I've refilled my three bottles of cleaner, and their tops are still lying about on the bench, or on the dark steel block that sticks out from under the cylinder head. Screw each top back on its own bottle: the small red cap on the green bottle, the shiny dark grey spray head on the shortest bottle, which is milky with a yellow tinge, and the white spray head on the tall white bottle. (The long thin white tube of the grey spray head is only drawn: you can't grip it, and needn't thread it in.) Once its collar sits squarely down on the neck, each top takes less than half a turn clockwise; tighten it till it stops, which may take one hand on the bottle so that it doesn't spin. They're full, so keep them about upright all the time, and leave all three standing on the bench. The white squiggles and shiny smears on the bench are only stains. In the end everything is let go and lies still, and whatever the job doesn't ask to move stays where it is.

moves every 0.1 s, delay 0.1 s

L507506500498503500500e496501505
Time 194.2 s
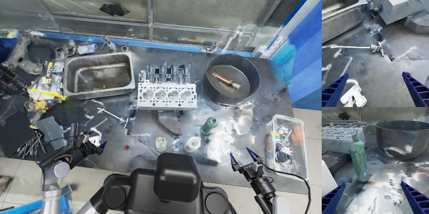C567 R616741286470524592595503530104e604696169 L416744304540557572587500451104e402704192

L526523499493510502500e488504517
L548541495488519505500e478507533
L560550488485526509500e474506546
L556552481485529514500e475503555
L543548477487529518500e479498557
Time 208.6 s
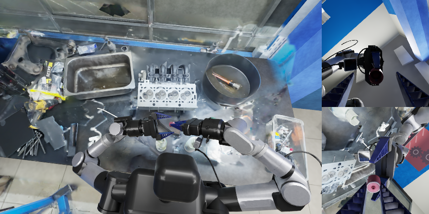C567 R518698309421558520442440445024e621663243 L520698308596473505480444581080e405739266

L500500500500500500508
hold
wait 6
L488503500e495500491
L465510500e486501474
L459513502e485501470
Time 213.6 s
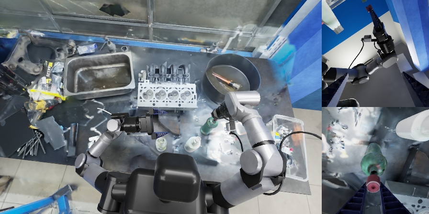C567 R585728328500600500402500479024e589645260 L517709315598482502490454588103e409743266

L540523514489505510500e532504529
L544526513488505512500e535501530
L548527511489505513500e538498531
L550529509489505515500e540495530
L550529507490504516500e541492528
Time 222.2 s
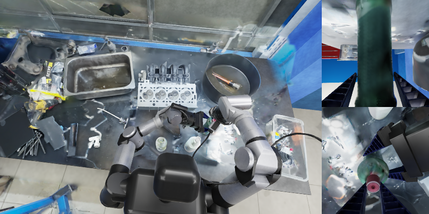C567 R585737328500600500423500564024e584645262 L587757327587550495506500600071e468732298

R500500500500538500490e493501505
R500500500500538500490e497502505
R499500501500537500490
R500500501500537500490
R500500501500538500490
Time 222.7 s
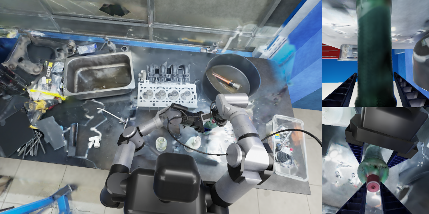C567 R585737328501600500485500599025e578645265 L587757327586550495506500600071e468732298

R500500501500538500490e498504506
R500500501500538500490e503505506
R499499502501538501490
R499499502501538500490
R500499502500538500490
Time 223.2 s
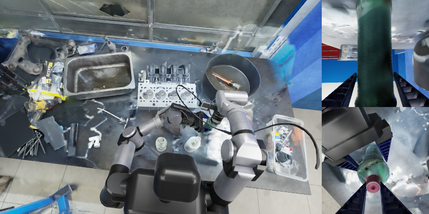C567 R586738328500600499555500584026e575646268 L587757327586550495506500600071e468732298

R500499502500538500490e502504505
R500499502501538500490e505503503
R499499502501538500490
R500498503501538500490
R500498503501537500490
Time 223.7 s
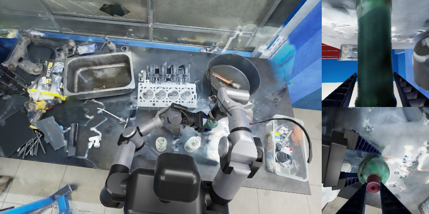C567 R585738327500600499595501532025e573648271 L587757327587550495506500600071e468732298

R500498503501538500490
R500498503501538500490
R501498503501538500490
R501498503501538500490
R501498503501521500490
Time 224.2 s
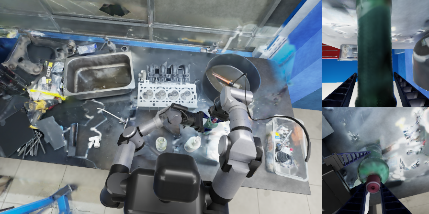C567 R585738327499600499589500454025e573649272 L587757327587550495506500600071e468732298

R501498503501504499490
R501498503
R501498503
R501498503
R501498503
R501498503
R501498503
R501499502
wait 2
R500499501501500500535 L500500499500500500534
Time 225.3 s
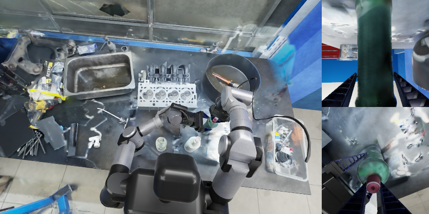C567 R585738327499600499583500444025e573649272 L587757328587550495505500600071e468732298

R500499501501500500535 L500500499500500500534
R498500499499500501527 L500500499500500500527
R498501498499500501507 L500501500500500500508
R498501499
R498501499
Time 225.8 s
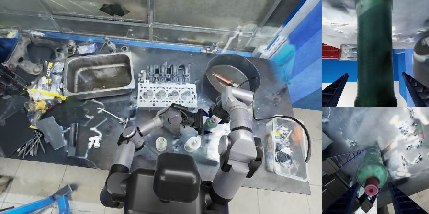C567 R586737328500600500583500444058e574649272 L587757327587550495506500600103e468732298

hold
R499497500 L495497501
R499495500 L490493501
R500494500 L489491501
R500494500e514499496 L491491500
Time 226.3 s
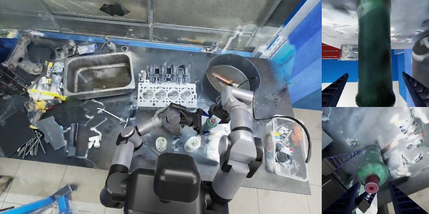C567 R585737328499600500583500444058e574649271 L585756328586550495505500600103e466731298

R501495500e517500495 L491492501
R497495502 L492493501e490493505
R499497501 L494494501e491493505
R501495500500500500540 L493492500
R501493499500500500540e513501497 L491490500
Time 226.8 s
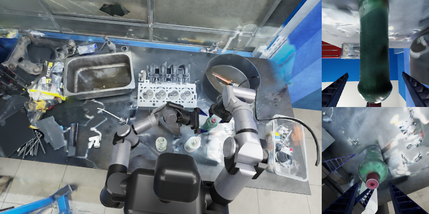C567 R585734328499600500583501444065e578648270 L580752328586550495505501600103e460729300

R501491500500500500531e515501496 L489490501
R497491502500499501512 L489489501
R499492501 L488490501
R501494500 L491492500
R501497500e506501498 L496495500
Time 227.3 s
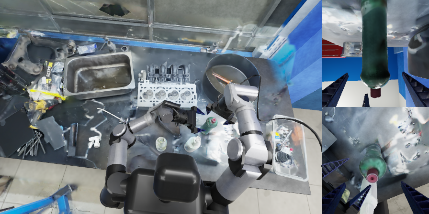C567 R585730328499600500583501444103e582649269 L574748328586550495505500600103e455728301

Re506501498 L499498499
L500498500
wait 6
Re500499499
R499499499500497500500e499499499
R497498499501493500500e499498497
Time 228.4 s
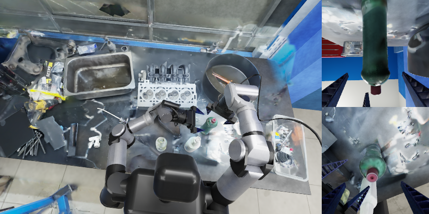C567 R585729328499600500583501445103e583649269 L574747328587550495506500600103e455728301

R496497498501490501500e499497496
R494495497501487501500e500496495
R493494496501484501500e500496494
R492494496502481502500e499495493
R492493496502479502500e499494493
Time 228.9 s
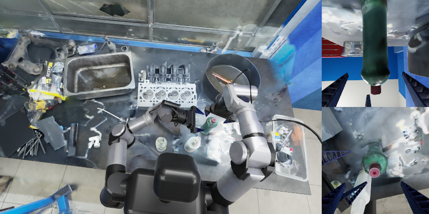C567 R583728327498600501593502463103e583648267 L574747328587550495506500600103e455728301

R491492495502478501500e499494492
R490492494502476501500e499494492
R489492494502473502500e499494491
R489492494502472502500e499494491
R488491493502472501500e499494490
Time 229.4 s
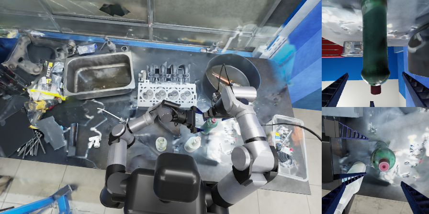C567 R579724324494600502599506513103e582644262 L574747328587550495506500600103e455728301

R488491493503471501500e500493489
R488491492503470501500e500493488
R489491492503470501500e499494489
R489492492502471501500e499494489
R489492492502471501500e500495489
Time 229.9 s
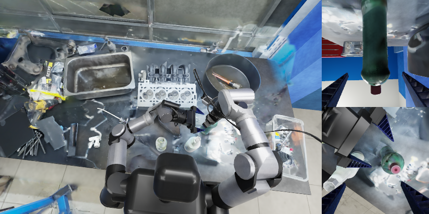C567 R574720320491600502580506559103e582641257 L574747328587550495506500600103e455728301

R489492491503471501500e500495488
R489492491503472500500e500495488
R490493492502473500500e499496490
R490494492502474500500e499496491
R491495492502476500500e500496490
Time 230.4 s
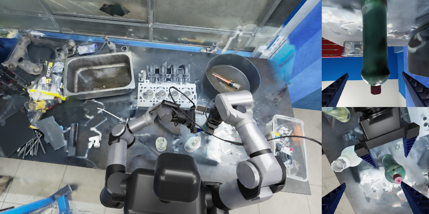C567 R569716316489599501538504592103e582639252 L574747328587550495506500600103e455728301

R492495493502478500500e500497490
R493495494502481500500e500497491
R494496494502483500500e500497492
R495496495502485499500e501498493
R496497496501488499500e501498495
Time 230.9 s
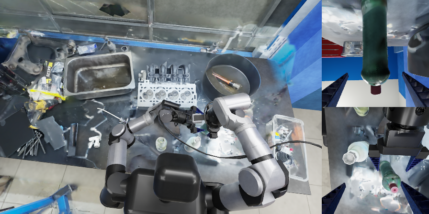C567 R565714312489599500498500600103e582637248 L574747328587550495506500600103e455728301

R497498497501491500500e500499496
R498499498501495500500e500499497
R499499499e500499498
hold
hold
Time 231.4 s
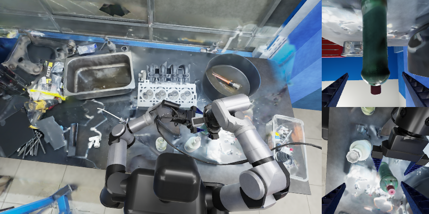C567 R564713311490599500487499599103e583637247 L574747328587550495506500600103e454728301

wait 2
L493499502498499501500e495499500
L473496507492497503500e482498501
L447491511485495505500e466495500
L425488510481493508500e452492497
L413484502480493510500e445489493
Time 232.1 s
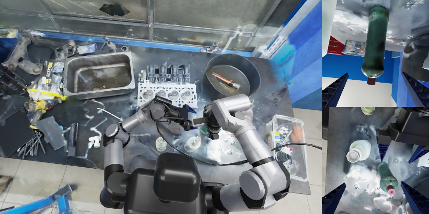C567 R564713310490599500487499599103e583637247 L558744330584554491500517599103e444725300

L408481492481494511500e444485489
L410482485483495513500e447483485
L420485480487496513500e455482483
L439489480491497511500e466485485
L463494486495498507500e480491490
